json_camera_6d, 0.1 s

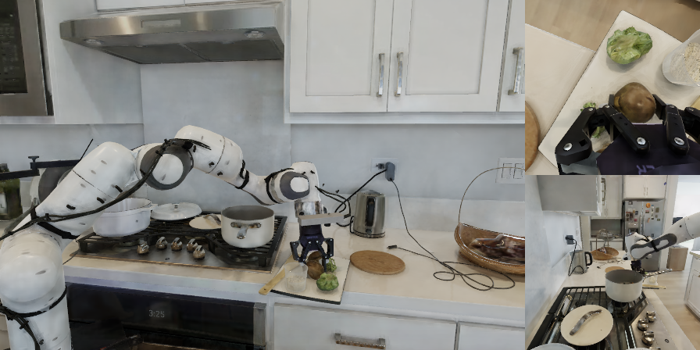R 165 302 1018, 8 99 -14, -98 6 -18, 59. Camera 489, 0 -99 -16
{"arm": {"position": [0.165, 0.302, 1.018], "rotation": [0.173, -0.150, -0.973, -0.981, 0.058, -0.184], "gripper": 0.059}}

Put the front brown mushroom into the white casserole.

{"arm": {"position": [0.164, 0.292, 1.019], "rotation": [0.174, -0.150, -0.973, -0.981, 0.057, -0.184], "gripper": 0.058}}
